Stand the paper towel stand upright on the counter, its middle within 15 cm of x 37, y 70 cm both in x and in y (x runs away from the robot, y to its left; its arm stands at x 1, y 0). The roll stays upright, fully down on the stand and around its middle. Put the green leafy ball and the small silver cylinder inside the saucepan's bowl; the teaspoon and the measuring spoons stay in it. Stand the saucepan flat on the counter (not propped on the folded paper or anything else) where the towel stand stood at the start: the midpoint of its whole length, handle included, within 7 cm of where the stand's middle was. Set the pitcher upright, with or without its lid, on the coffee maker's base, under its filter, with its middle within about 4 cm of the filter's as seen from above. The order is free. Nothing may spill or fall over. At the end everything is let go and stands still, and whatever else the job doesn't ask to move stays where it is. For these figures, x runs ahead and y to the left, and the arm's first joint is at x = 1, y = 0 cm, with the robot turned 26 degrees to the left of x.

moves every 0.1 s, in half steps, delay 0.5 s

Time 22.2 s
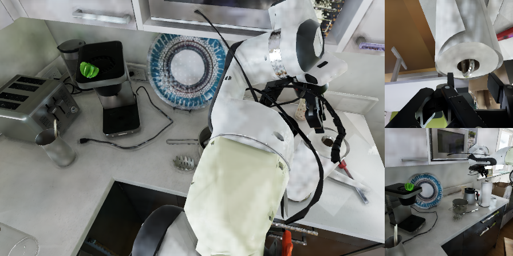C550 R593614344548584474546501589048e506584259

R523512501499508491500
R519510503500508490500
R516508506500506490500
R513506508500506490500
R513506508500504490500
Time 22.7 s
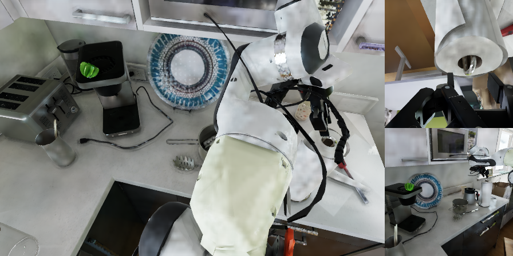C550 R596615343548583472548502588048e507585260

R513506508500504490500
R513506508499504491500
R511506509500504493500
R507504510
R504500509
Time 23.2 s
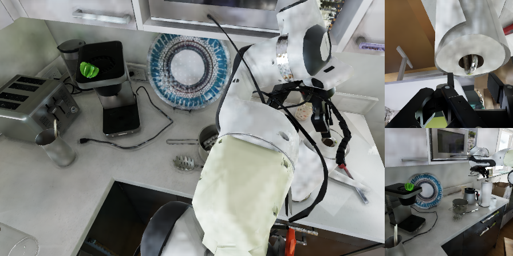C550 R597616342548583471549502587048e508585261

R500496507
R498494504
R497494502
hold
hold
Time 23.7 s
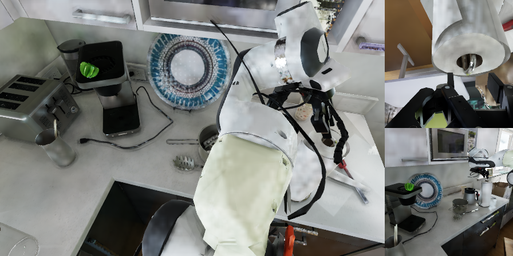C550 R598617342550581469551501586048e508586262

hold
hold
hold
R504508495
R508514494
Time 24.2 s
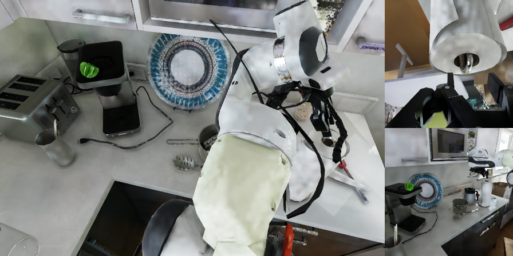C550 R598616343551581470551500586048e508586262

R515524490
R521534485
R527540483500502500500
R528544481
R525540483
R520532483
R512520486
R508512487
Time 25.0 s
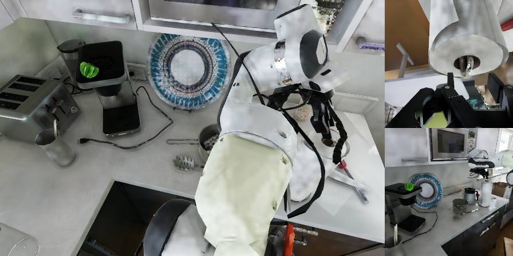C550 R600620343550581469552501586048e509586262

R504504488503500500460
R502502489503500500460
R502502489503500500460
R502502489503500500465
R500502490503500500475
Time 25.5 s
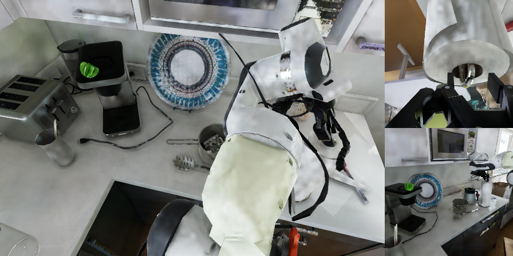C550 R603625341550581468552501585048e510586261

R500502493503500500485
R495502493501500502490
R497502495500500500491
R498502497500502500491
R496502498
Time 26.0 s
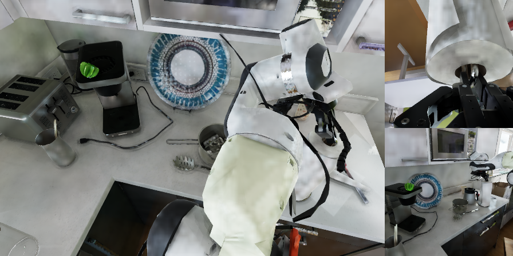C550 R604625341550581469552501585010e509586261

hold
hold
hold
R498490501
R498478501
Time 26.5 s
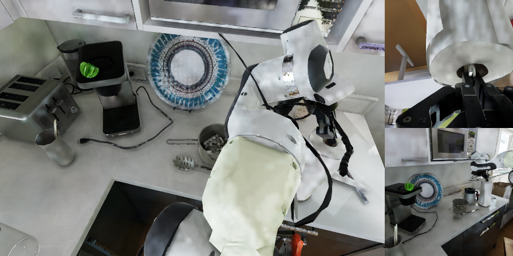C550 R604625340550581469552500585010e509585259

R498466501
R498454501
R500454503
R502456506
R504460509
R504464509
R504466509
R504466509
R505468511
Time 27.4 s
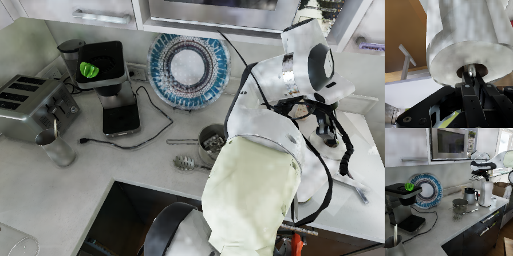C550 R603624339549581468554500584010e509585259

R505470514
R506472513
R505476511
R503484505
R501492502
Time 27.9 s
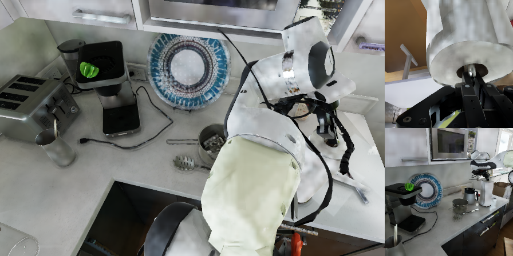C550 R603623338549581467554502584010e509585260

hold
hold
hold
hold
hold
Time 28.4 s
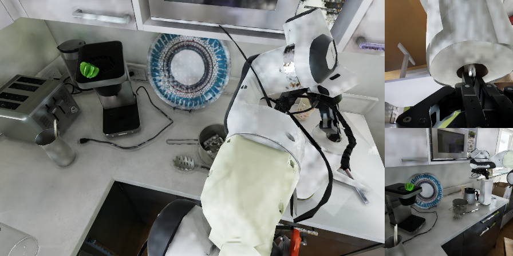C550 R604619340550581469553500585010e510586261

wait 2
R498500487500496500491
R496500473500494500491
R483496448500484500491
R470490426502476499491
R470486429502478499491
R447480425502472499491
R429478430500468497491
R422480437501464494491
R408478452501462494491
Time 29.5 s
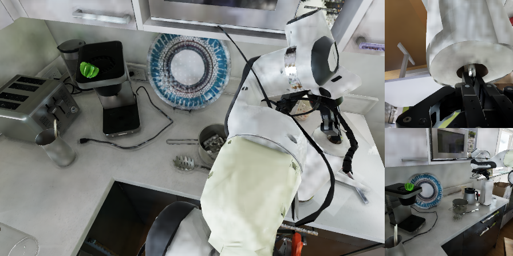C550 R604620337550581470550501587010e508583256

R400476465501462494491
R395474478501462494491
R419480486503470493491
R422480493503470493491
R424480499501470492491
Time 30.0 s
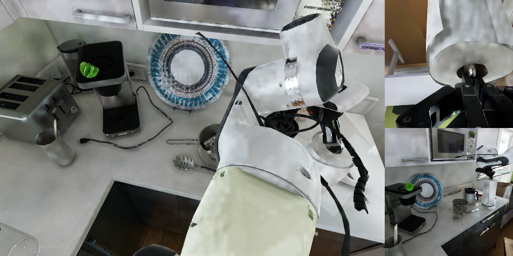C550 R594615327553582478537502593010e501573239

R416478505501468492491
R430480505503472491491
R427480507503472491491
R424482507503470491491
R414482509503468491491
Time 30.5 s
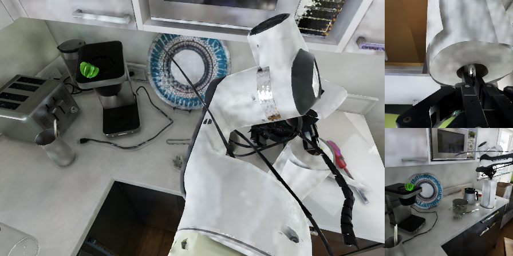C550 R578612325554583487521502598010e495569224

R430484508503474491491
R426484505504472492491
R423486505504472492491
R413488505504468492491
R426490503504474492491
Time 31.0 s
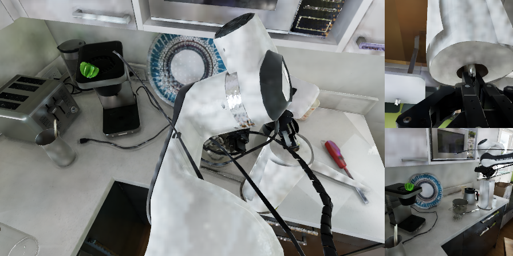C550 R563610327555583495505502600010e492568217

R421490502505472494491
R417490500505470494491
R408492498505468494491
R423492498505472497491
R418494494505472497491
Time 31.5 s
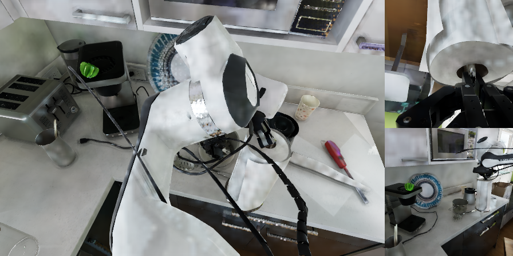C550 R548609329556583504491502600010e490568209

R415494493506470498491
R405494493506468498491
R419494493506474498491
R418492491506472498491
R415492491506470498491
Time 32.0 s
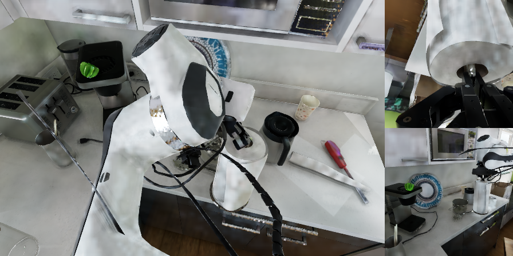C550 R533609329556582512476502597010e489569202

R407492492506468498491
R422492493508474497491
R418492494508472497491
R415490493508472497491
R405490493506468498491
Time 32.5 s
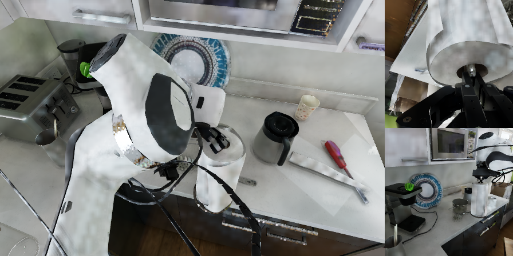C550 R518608328553582521461502592010e488570196

R422490493506474498491
R419490496506474498491
R417490497506472498491
R406492498506468498491
R420492497506474498491
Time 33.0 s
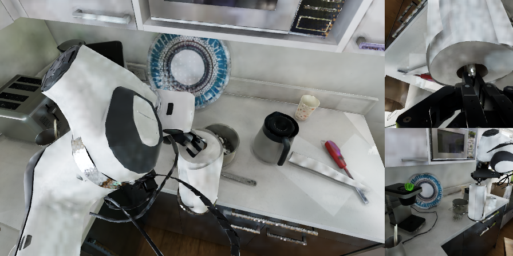C550 R503608327549582529447502584010e489571191

R420492497506474498491
R416490498506472498491
R407490499506468498491
R421490499506474498491
R420490500507474500491
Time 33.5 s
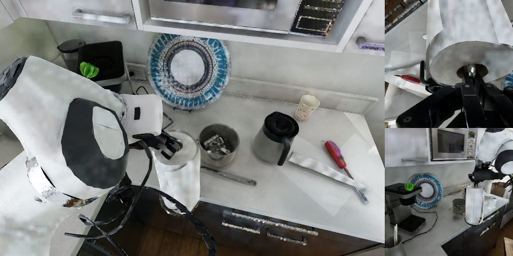C550 R487608327543583536434501575010e490572188

R417490500507472500491
R406488502507470500491
R422490501507474500491
R418490501507474500491
R413490505506472498491
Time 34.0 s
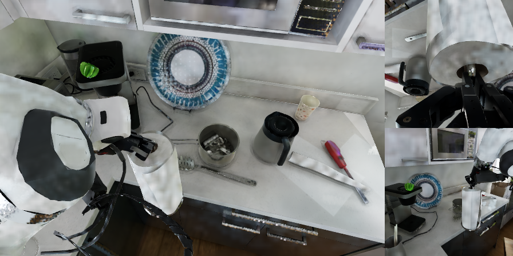C550 R472608326537583542423502564010e491572187

R403490504504470499491
R417492507504476499491
R414490509506474501491
R407486514506472501491
R397484513506470501491
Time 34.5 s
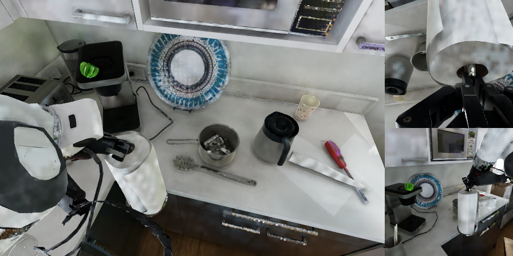C550 R457607325530582549414501551010e492572188

R412484513504476502491
R408484511504474502491
R404484513504472502491
R394484513504470502491
R409484512504476502491
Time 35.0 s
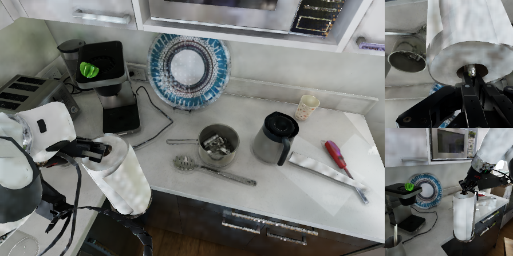C550 R442607324522582553407501536010e493572189

R404484513504476502491
R402484513504472502491
R392484512504470502491
R408484511504474502491
R405484510504474502491
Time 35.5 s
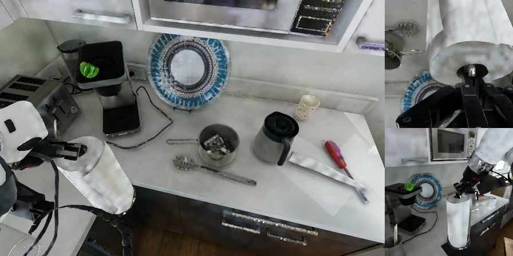C550 R427607324513582556402501521010e492571193

R400484511504472502491
R390484511502470503491
R405484510502476503491
R402486510502474503491
R398486511502472503491
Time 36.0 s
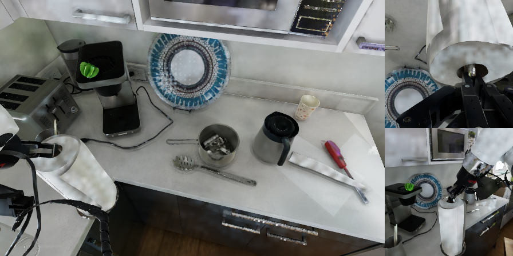C550 R412607324505582557400501506010e490570198

R388486510503470505491
R405486510503476505491
R402488510503474505491
R396490509502472503491
R388490507502470503491
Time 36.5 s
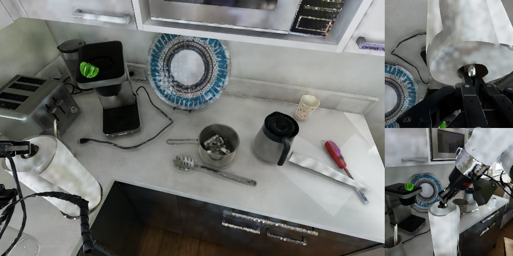C550 R397607323496582557400502491010e487569204

R403490507502476506491
R401498508502474506491
R401506508502474506491
R394512506502472506491
R397528506502472506491
